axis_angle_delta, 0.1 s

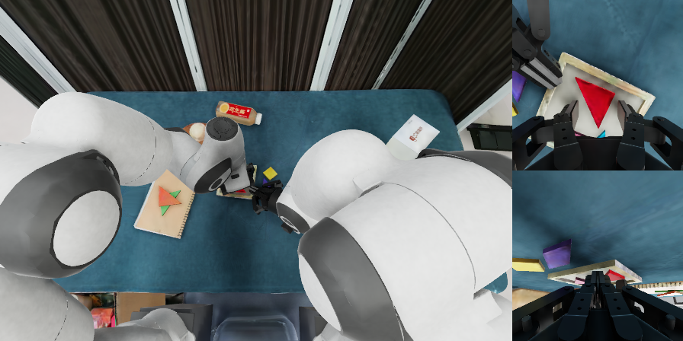R 414 8 28, 50 63 -59, -78 62 0, 1. L 442 74 22, 0 0 -100, -34 94 0, 46. Camera 111 -9 867, 41 2 -91, 2 -100 -1

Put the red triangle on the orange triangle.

right position: -0.8 -0.5 -2.9; rotation: -0.83 0.55 0.14 2.3; gripper: 0.0
left gripper: 0.6
